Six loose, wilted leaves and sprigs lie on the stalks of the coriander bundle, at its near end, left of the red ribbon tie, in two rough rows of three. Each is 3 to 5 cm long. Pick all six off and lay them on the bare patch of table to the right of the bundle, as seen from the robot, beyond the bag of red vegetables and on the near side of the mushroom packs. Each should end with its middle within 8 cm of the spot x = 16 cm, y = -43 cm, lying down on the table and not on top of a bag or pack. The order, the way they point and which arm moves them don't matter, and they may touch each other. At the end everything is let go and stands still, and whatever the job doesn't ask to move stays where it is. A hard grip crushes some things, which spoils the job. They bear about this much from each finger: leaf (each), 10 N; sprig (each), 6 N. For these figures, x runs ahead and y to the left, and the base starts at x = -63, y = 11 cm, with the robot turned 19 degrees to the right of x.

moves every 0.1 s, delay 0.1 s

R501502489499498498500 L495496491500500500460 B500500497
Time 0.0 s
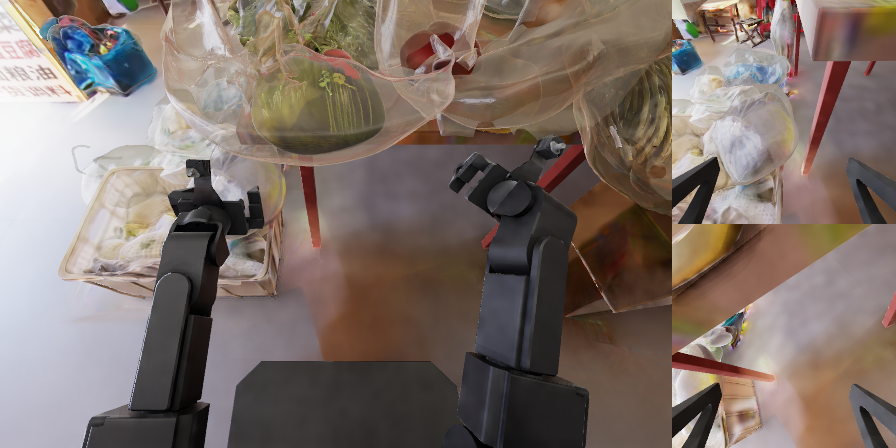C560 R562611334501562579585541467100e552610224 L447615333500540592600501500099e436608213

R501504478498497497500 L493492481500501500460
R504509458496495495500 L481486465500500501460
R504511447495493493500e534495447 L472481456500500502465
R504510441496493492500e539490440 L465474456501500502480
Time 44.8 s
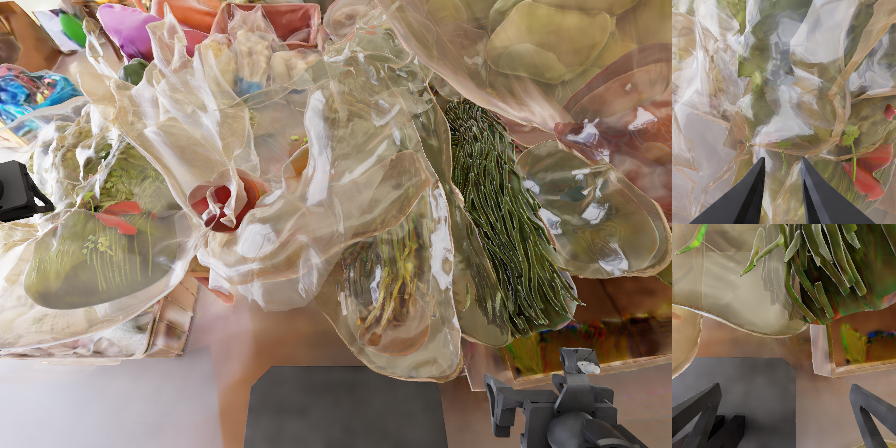C560 R569623257500580560600500499100e580566153 L379600318487594533593500537027e368533232

L499507500
L500508500
L500508500
L499508499
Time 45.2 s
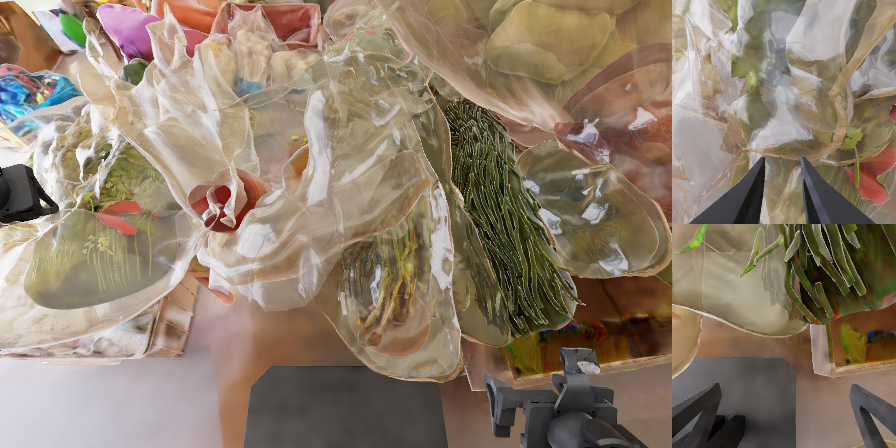C560 R569623257500580560600500499100e580566153 L380602318487594533593500536027e368535232

L499505499
L499502498
L499501498500501500482
L499501498500501500482
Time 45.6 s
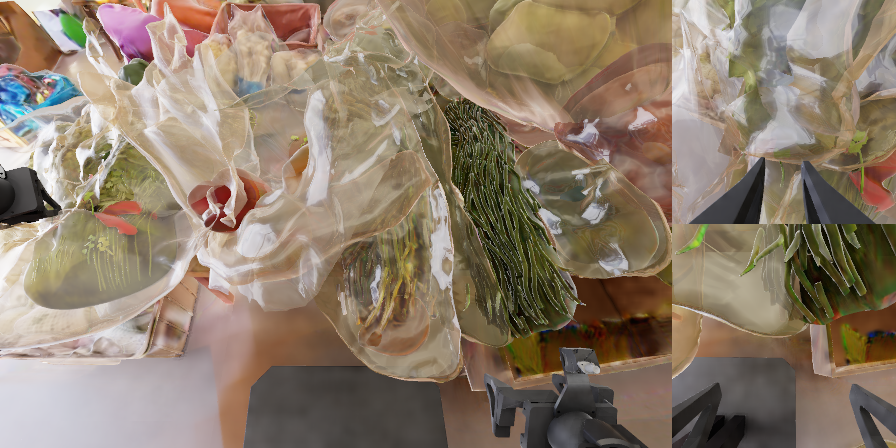C560 R569623257500580560600500499100e580566153 L380603318488593533593500536023e368536232

L498501497499500500491
L498499498
L498499499
L498499499
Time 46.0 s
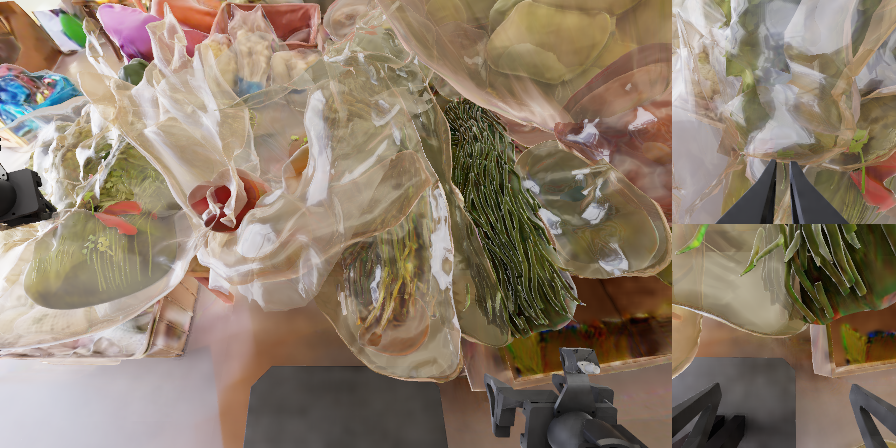C560 R569623257500580560600500499100e580566153 L380604318488594533594500535010e368536232

L499496499
L500492499
L501482499
L501472500
L501462504
L503459505503502501500
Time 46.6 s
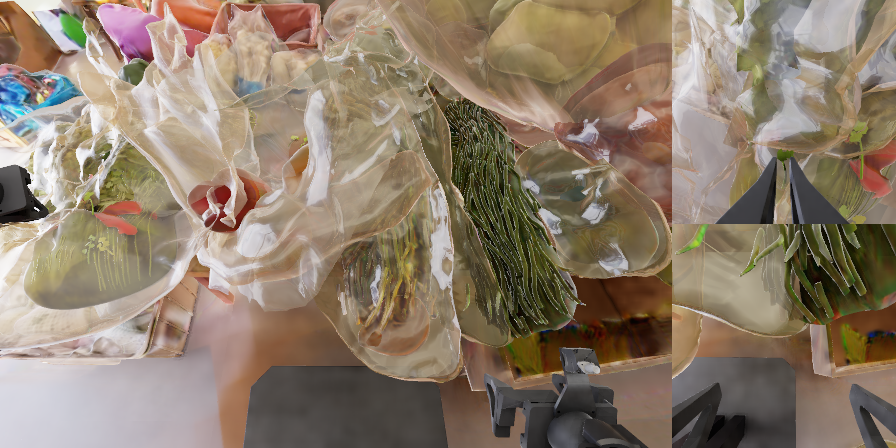C560 R569623257500580560600500499100e580566153 L379600316488595530593500537010e367532232

L504470506503502501500
L504480507503502501500
L505488507503502500500
L505489507503502500500
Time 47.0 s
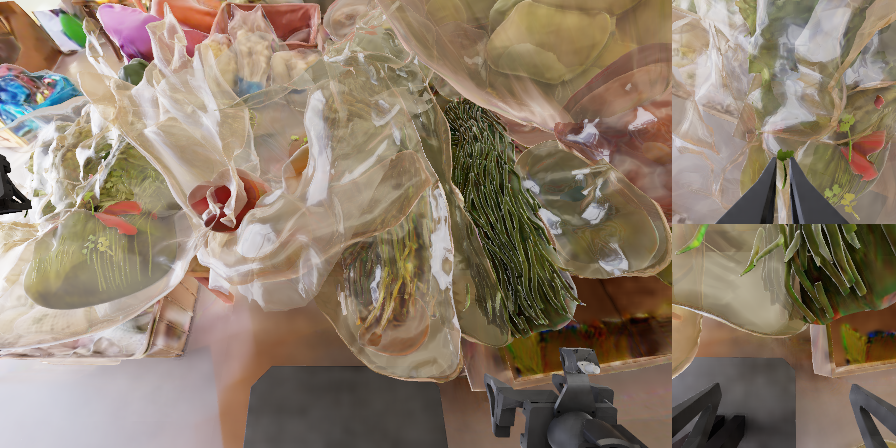C560 R569623257500580560600500499100e580566153 L378594316488595529593501537010e367528231

L505489507503502500500
L505489507503502500500
L503492505
L501494503
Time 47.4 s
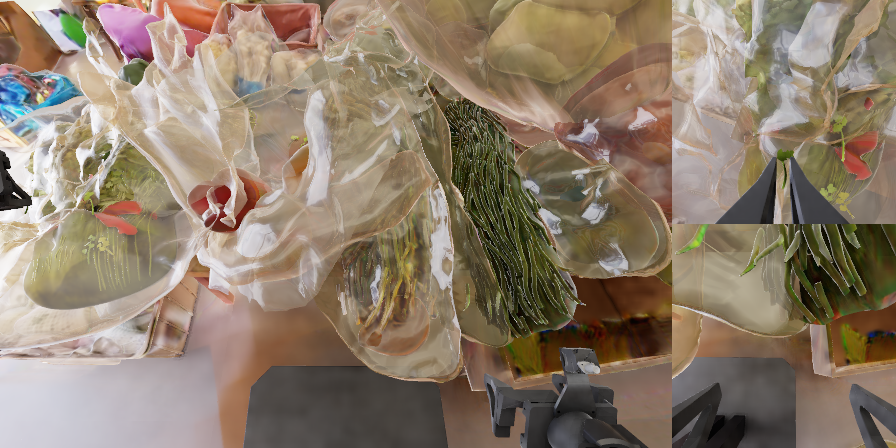C560 R569623257500580560600500499100e580566153 L379593317488594531593500536010e367528231

L500496501
L500496501
L500497501
L500499500
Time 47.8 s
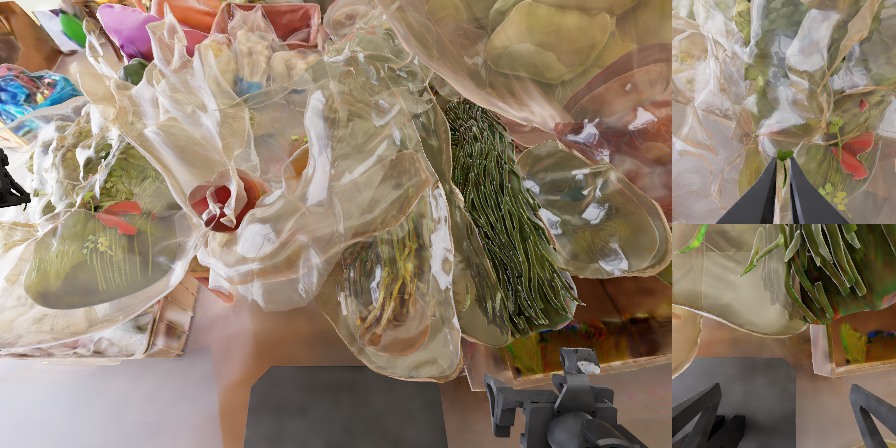C560 R569623257500580560600500499100e580566153 L380591317488594532594500535010e367527231

hold
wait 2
L511500503500502500500
L522499507500504500500
L544497517502509499500
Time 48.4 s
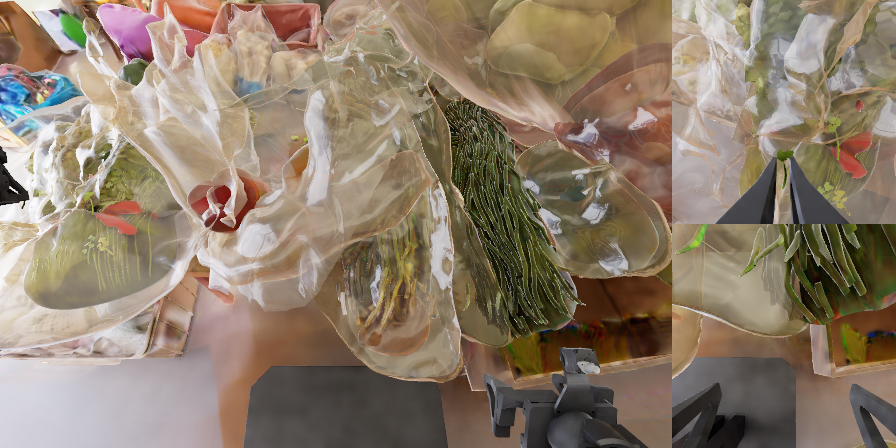C560 R569623257500580560600500499100e580566153 L380589318487594533594501534010e367529232

L563503519502513497500
L575504523502515496500
L575502526501514498500
L575502533502514497500
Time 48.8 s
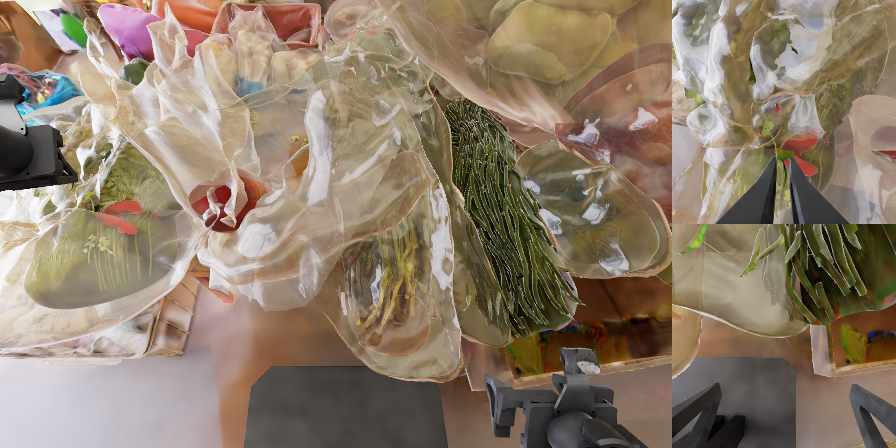C560 R569623257500580560600500499100e580566153 L400588326491593536598502520010e371539242

L574504537502515497500
L567507540501516498500
L561510545501516498500
L552513550501515499500e532508551
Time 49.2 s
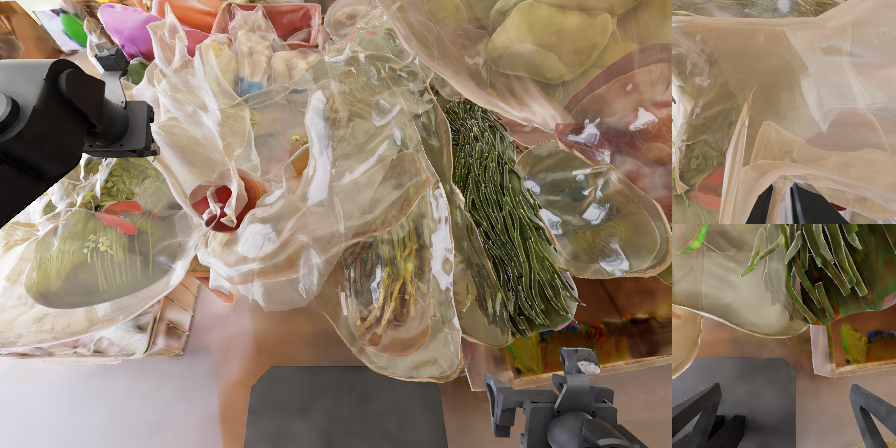C560 R569623257500580560600500499100e580566153 L429588340503591541600499497010e381550261

L548514553501516500500e534502550
L543515555500514501500
L543518556500512500500
L542525556500516500500
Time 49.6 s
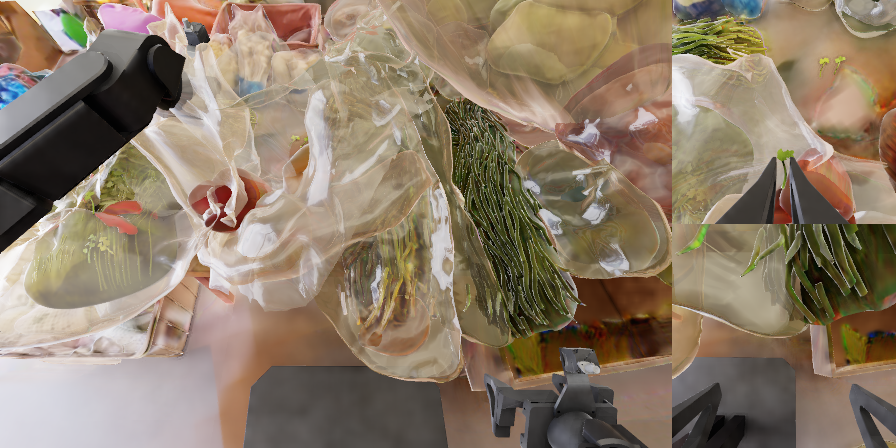C560 R569623257500580560600500499100e580566153 L449591361514589543596499471010e394552279

L539529555501520501500
L527545549498509502500
L520558543496499502500
L513568527496497502500
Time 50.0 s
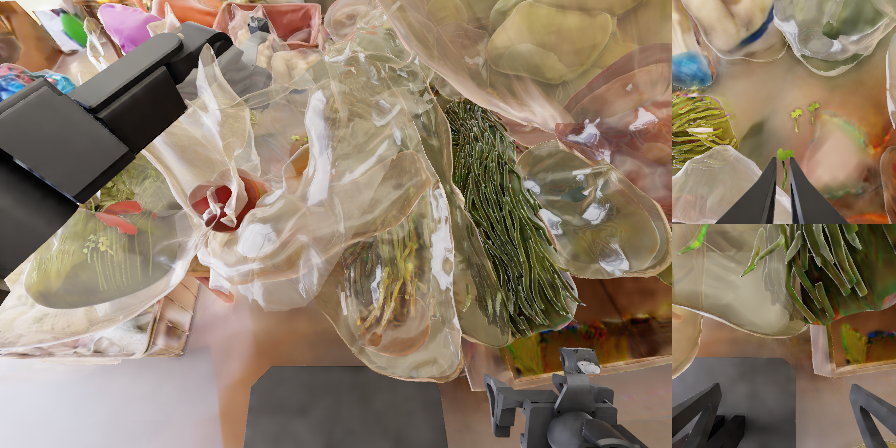C560 R569623257500580560600500499100e580566153 L466601382525587543587499450010e411551295

L505569516496497503500
L495555506496497503500
L493543501495497503500
L496526499497499502500
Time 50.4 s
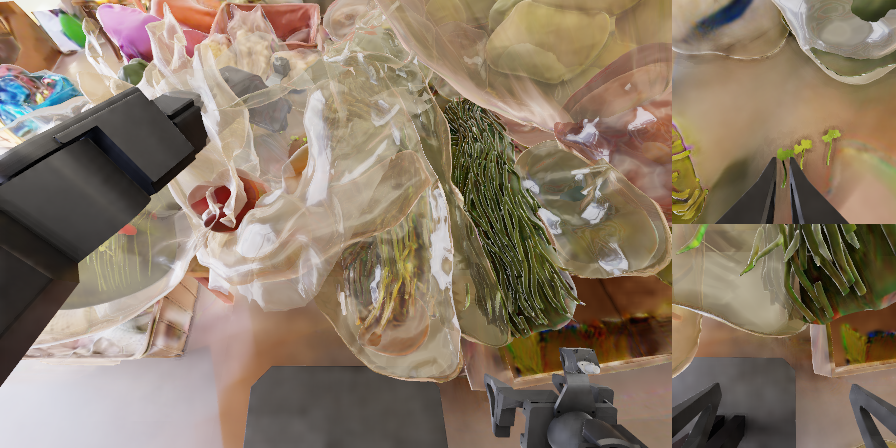C560 R569623257500580560600500499100e580566153 L469622389525587542587499451010e426554301

L498517498498498503500
L502507499
L505506498
L505506497
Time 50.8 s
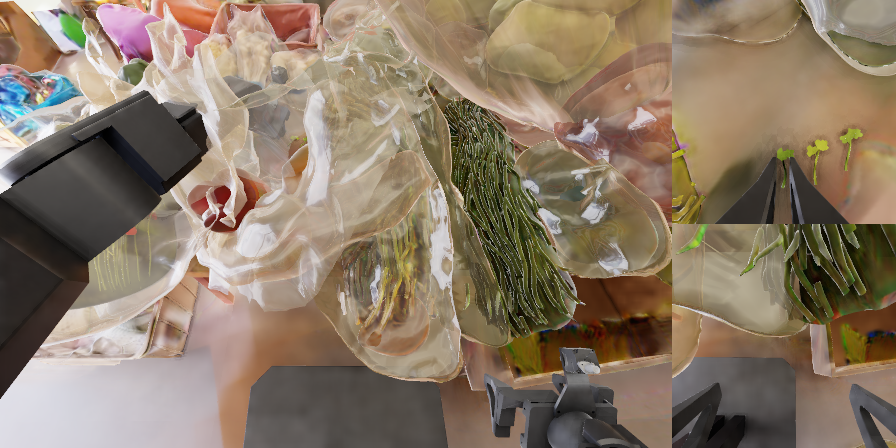C560 R569623257500580560600500499100e580566153 L467626389523588542588499453010e429554302

L505506497
L505506497
L505506497
L504505498
L501503499
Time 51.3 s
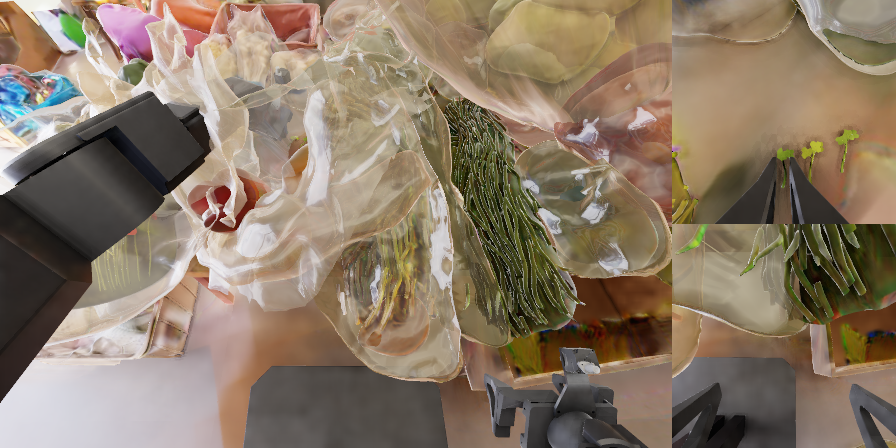C560 R569623257500580560600500499100e580566153 L468626389523588541588500452010e430554302

L499502499
hold
hold
hold
L500500500500501500510
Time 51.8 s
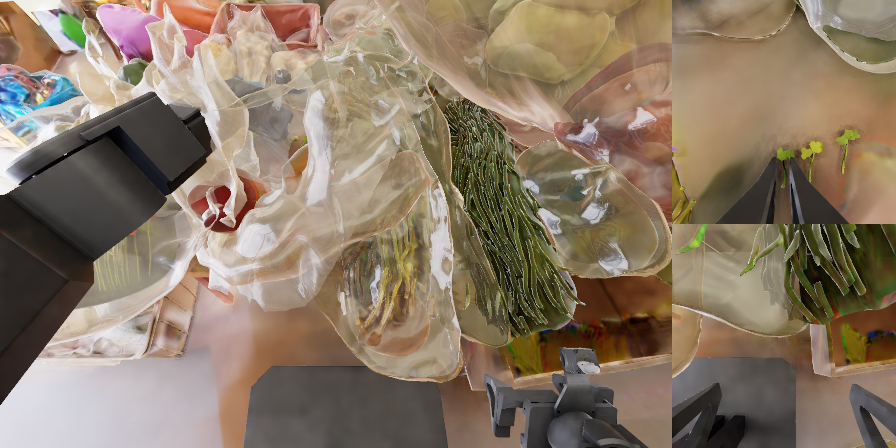C560 R569623257500580560600500499100e580566153 L469627388522589541588500452010e430555302

L500499500500501500510
L499500500499500500506
hold
hold
